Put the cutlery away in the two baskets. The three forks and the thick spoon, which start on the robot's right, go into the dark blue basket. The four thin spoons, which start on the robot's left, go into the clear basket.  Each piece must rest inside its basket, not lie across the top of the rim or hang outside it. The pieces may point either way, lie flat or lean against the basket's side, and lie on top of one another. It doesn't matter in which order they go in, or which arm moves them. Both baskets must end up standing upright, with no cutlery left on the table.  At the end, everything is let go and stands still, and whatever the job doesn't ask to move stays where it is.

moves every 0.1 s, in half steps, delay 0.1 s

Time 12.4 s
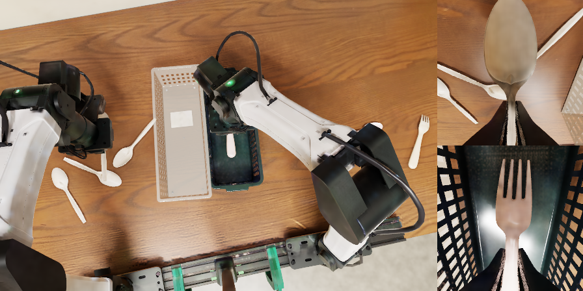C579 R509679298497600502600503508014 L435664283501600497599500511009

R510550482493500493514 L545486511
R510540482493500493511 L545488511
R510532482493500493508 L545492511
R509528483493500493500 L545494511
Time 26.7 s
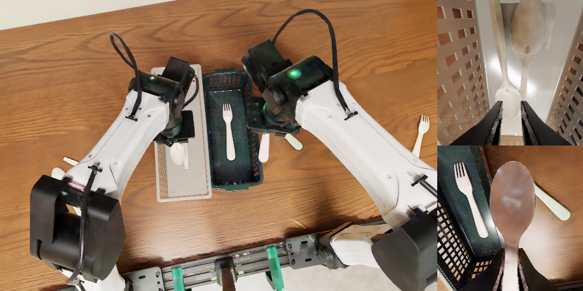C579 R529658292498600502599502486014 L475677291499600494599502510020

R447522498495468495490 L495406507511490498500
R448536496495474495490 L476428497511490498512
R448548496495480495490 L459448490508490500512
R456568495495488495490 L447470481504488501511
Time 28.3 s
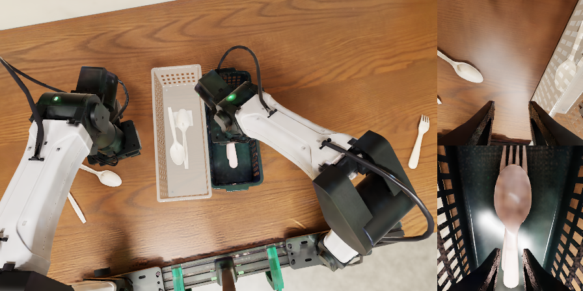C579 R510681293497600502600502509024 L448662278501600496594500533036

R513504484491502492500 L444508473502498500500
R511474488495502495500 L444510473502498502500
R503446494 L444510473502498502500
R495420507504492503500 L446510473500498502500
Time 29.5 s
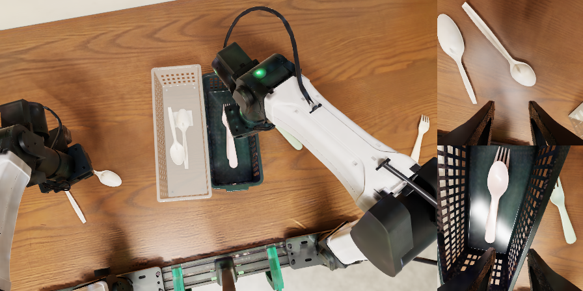C579 R520660293500600500595500530035 L422667266502600497588500548036

R585506502498462500500 L447510471502498502500
R579514503500462500500 L447510469500498502500
R575522504502460500500 L449512470500500502500
R571534504500462500500 L449516470500500502500
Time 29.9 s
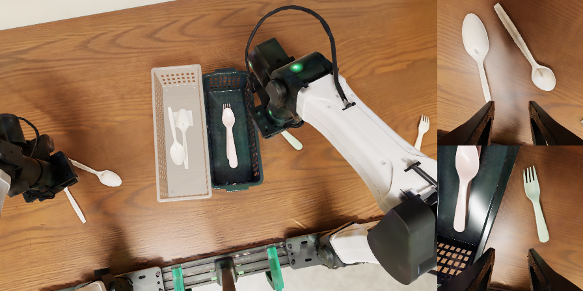C579 R534662294501600498590500544035 L414668262502600498585499552036

R567540503500462500500 L451518470500500502500
R547528499500470500500 L468516477
R537528497500474500500 L477522481496504499500
R529528499502476502500 L481530482496504499500
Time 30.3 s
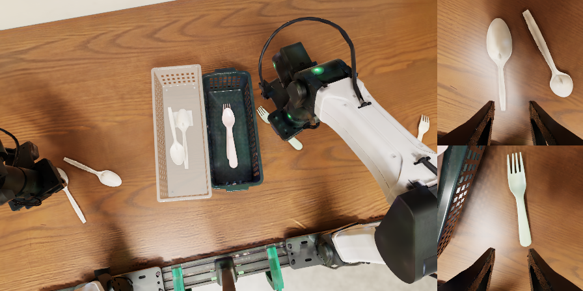C579 R543668295501600498582500557035 L407670259501600500583499555036

R531532498500480502500 L479534482496502499500
R525526495500482502500 L487534481493502497500
R517524495498484502500 L493532484493502497500
R513524494498488500500 L496530487494502499500
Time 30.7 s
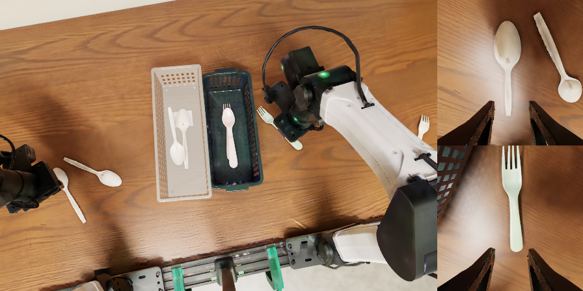C579 R546672295501600500577500564035 L404672258501600500583499556036

R511526494498490500500 L498530487
R512528492496492499500 L498528487494500499500
R512530490496492499500 L498528487494500499500
R512530492496492499500 L496528487494500499500
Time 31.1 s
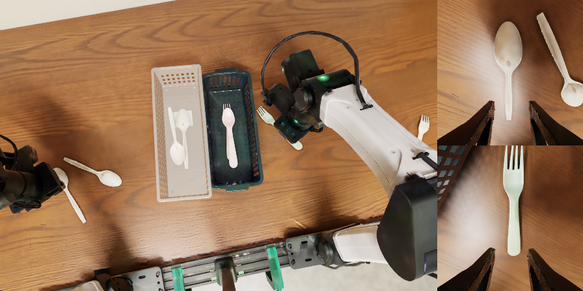C579 R546674296500600501573499568035 L404674258501600500583499556036

R512530490494494499500 L499526485494500497500
R512524490494496499500 L499522485493500497500
R512522490492498498500 L498520487494500497500
R512520490492500498500 L498518489
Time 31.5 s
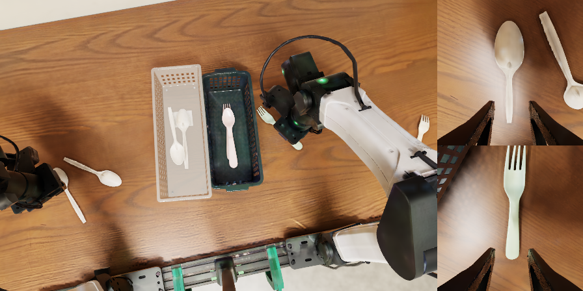C579 R546675296500600502571499571035 L404676258501600500582499557036

R512518492494500499500 L498516489
R510516492 L500516488
R510516492 L500514490
R507516493 L499508494
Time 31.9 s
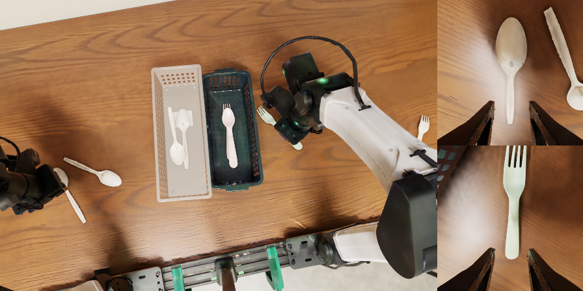C579 R547676296500600501571499571035 L404677257502600499582499557036

R505510495 L498504498
R502504498
R500502498
hold
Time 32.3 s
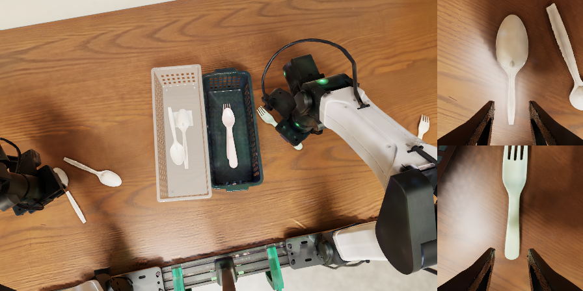C579 R548678295501600499570500571035 L404678257502600498583499556036

hold
hold
hold
R499520504 L503520496498500502500
R501540506498500502500 L505542493
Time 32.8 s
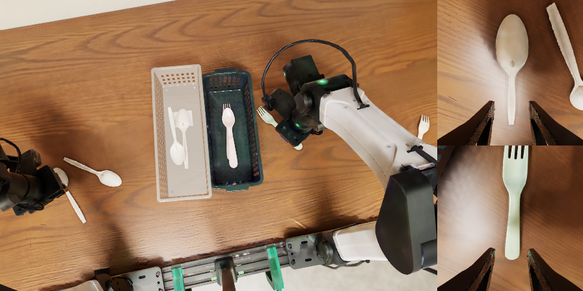C579 R548678295501600499570500571035 L404678257502600498583499556036

R502556498 L508556491
R503558493 L508556491
R499544494 L505540495
R499530496 L503528496
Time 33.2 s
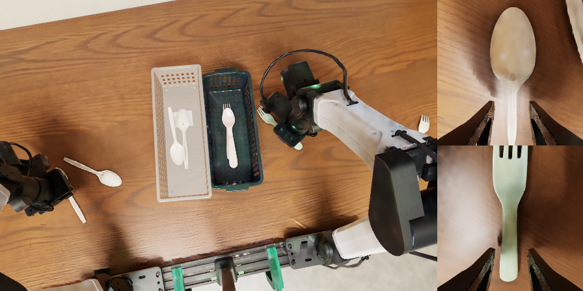C579 R548687296501600499571500571035 L404687256502600498583499556036

R499516496 L500514500
R499512496 L500510500
R499512496 L500510500
R499512496 L500510500
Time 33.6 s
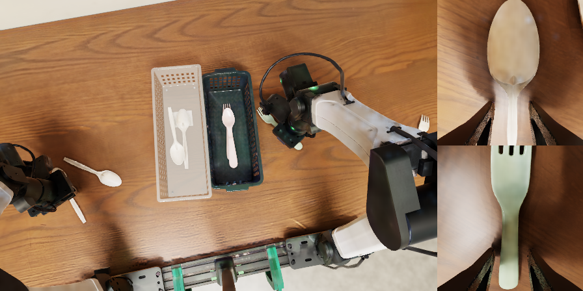C579 R548688296501600499570500571035 L404689255503600498583499556036

R499512496 L500510500
R499512496 L500512500
R499514496 L500512500
R499514496 L500512500
R499512496498502500465 L500512500499500504464
R499512496498502500465 L500510500500500502464
R502512490496502499484 L509510496496500499487
R502510490496502499484 L511508496496500497492
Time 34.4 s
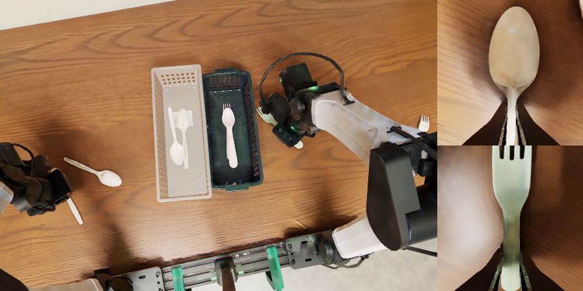C579 R548688296500600500570500571018 L403689256500600499583501556010

R502504490496502499484 L509502496496498497492
R502498490 L509496496496498497492
R504470491 L509468496
R507442493 L507440497
R507416505 L501414506
R501396529514500503490 L487396524513498507492
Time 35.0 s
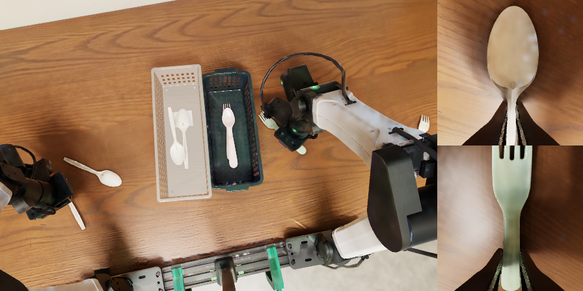C579 R550686292502600493571504571018 L406687252504600492583501556009

R495418534517500505490 L482416531517498509492
R495448527513500505490 L487444526513500509492
R497472516508500502490 L494466519509500506492
R497476514508500502490 L495470515507500503492
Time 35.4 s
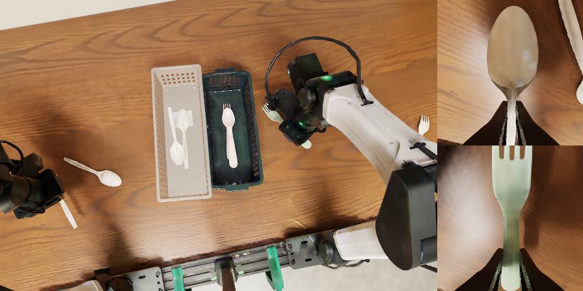C579 R550678294501600496571502571018 L404678254502600495583501556009

R497476516508500502490 L495470517507500503492
R495476515508500502490 L495470517507500505492
R497478514508500502490 L495474515507500505492
R498484510506500501490 L496482509506498503492
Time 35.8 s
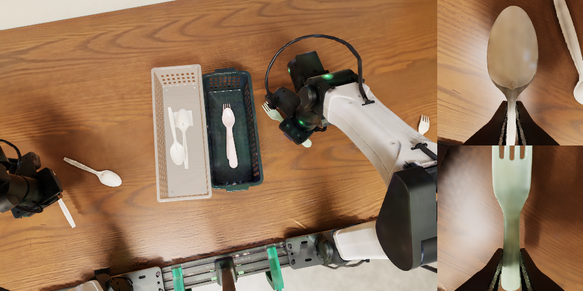C579 R550676295501600497571501571018 L404676255501600496583501556009

R499490504 L499492506
R500496502
hold
hold
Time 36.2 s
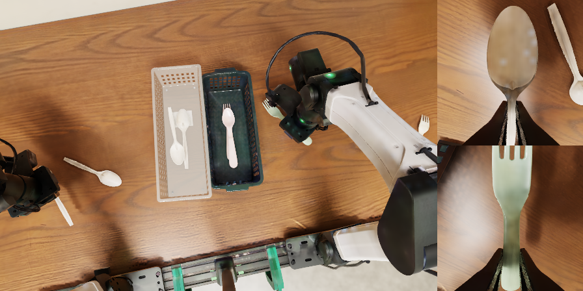C579 R549675296500600499571500571018 L403675256500600498582501557009

R492484500500506500490 L513498505500502500492
R483468503500512500490 L523494509500504500492
R468452508502522500490 L536490513500506500492
R455446510504528501490 L542488514500506500492
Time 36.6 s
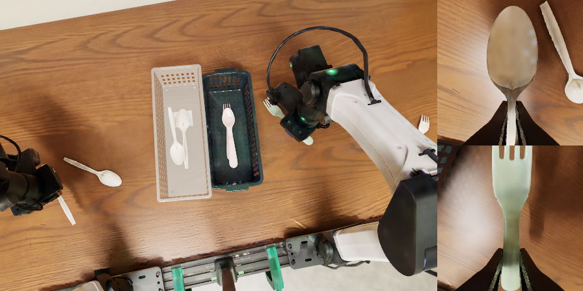C579 R550672296501600498572501569018 L405674256500600497583501556009

R444450507504532501490 L546488515502508500492
R439456509502534500490 L546488515500506500492
R431468507502538500490 L548488514500506498492
R427480508500538500490 L550490514500506498492
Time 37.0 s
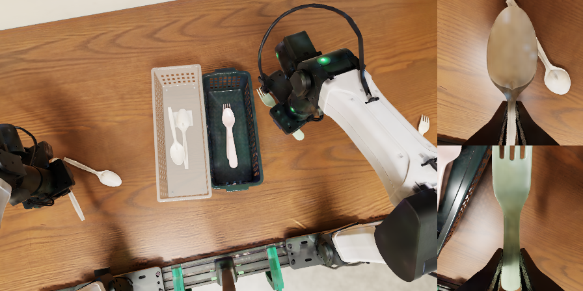C579 R541661298500600500581500559018 L413672260500600498586501550009

R424502505494540499490 L548488517502506500492
R424516505492540498490 L547486519500506500492
R422524503493540497490 L547486519500506500492
R420524503493540497490 L547486519502506500492
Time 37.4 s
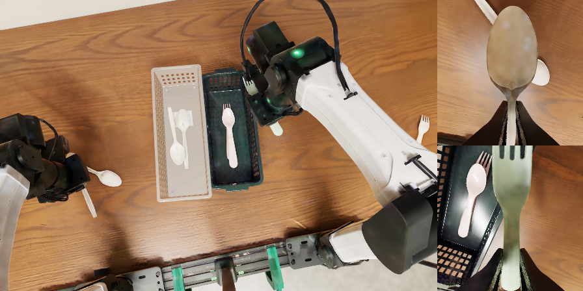C579 R528657300499600502589500546018 L422669262500600497589501545009

R422534503493542497490 L548486517502506500492
R426546504493542497490 L548486517500506500492
R439570500493544497490 L545486519502504500492
R449586500494544497490 L545486519502504500492
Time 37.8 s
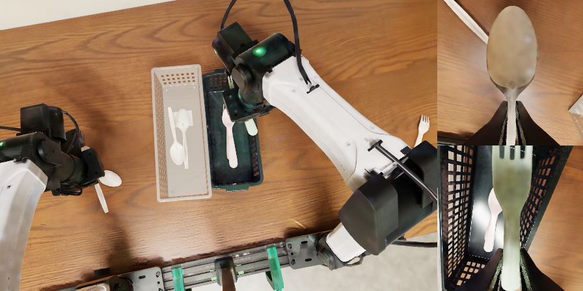C579 R516659301498600501595501530018 L430667265500600498591501540009

R468600498493538495490 L546488517500506500492
R486614487489532492490 L547488519500506500492
R500616478487522491490 L547490519498506500492
R507612475488514489490 L548494517498506500492
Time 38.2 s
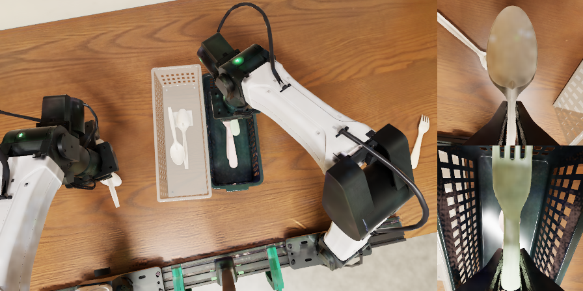C579 R510668304496600504599503515018 L437664268500600499593500536009

R507590475489508492490 L548498517496506499492
R507578477489504492490 L548502515494506499492
R507562477489502492514 L548504515494506501492
R505552476489502492511 L548504517494506501492
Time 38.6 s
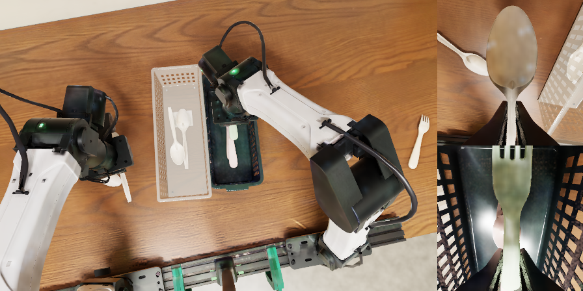C579 R510679303497600503600503509018 L447661272500600501595499531009

R505546476491502492508 L548506517494506501492
R505542476491502492500 L546506517496506501492
R507526477491502492500 L548508515496506501492
R507510477491500492500 L548510515496506501492
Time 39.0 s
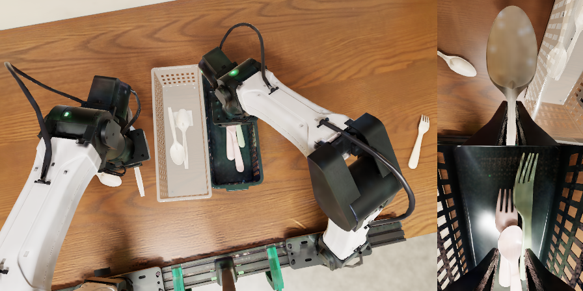C579 R510679303497600503600503509028 L455659275501600501597499526009

R504482480493500493500 L548512517494506501492
R498454487495500495500 L548514517494506501492
R490430500500504498500 L550516518494506501492
R487418504506506501500 L551518518493508503492
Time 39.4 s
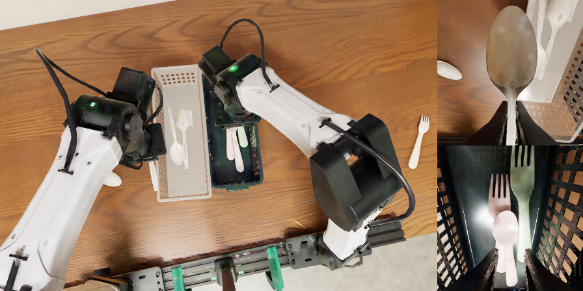C579 R512675301501600497600499509028 L464658278501600501598499521009

R500420502506508503500 L551530518493508503492
R515424499506508503500 L551540518495510503492
R539452497504510501507 L544562515495510503492
R559474499504510501507 L538576516498512502492
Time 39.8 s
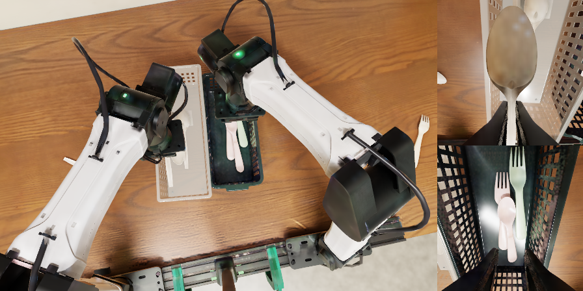C579 R513662300500600498600500507030 L473661281501600499599499515009

R576494495500510498505 L521592508495510503492
R582508485496508497500 L505608493491510504492
R583514484496506497500 L495610483487506506492
R580514487496504497500 L492604478487506506492
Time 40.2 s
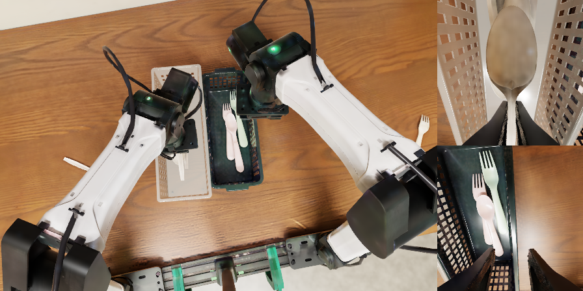C579 R523658300500600500600500500035 L478669285502600503599497512009

R578512489498504498500 L492584480489506506492
R576514488 L492570480491506504492
R578514487496502497500 L493554482491506504514
R578514487496502499500 L492544480491506504511
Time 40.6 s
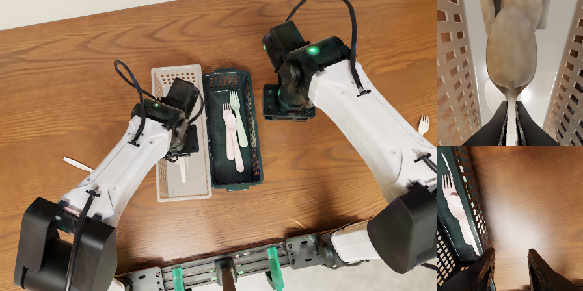C579 R538658299500600500600500494035 L478680285502600502599498512010

R578518487496502499500 L494538480491506504508
R576520484498502500500 L493534482491506504500
R574522484498500500500 L493518482491506504500
R572522484496500499500 L493502482491506504500
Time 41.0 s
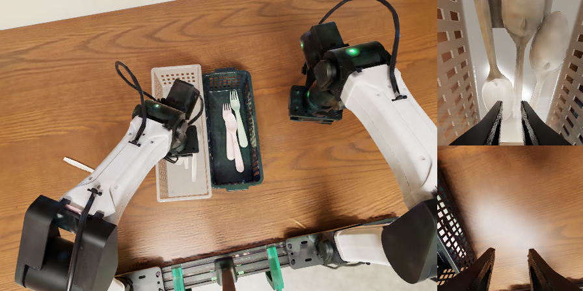C579 R552659298500600500599500489035 L477681284502600501599498511020

R572522486496500499500 L495472485493504505500
R572524486496500499500 L497444493
R572524484496500501500 L502420509504494499500
R572524484496500501500 L505404515509484498500
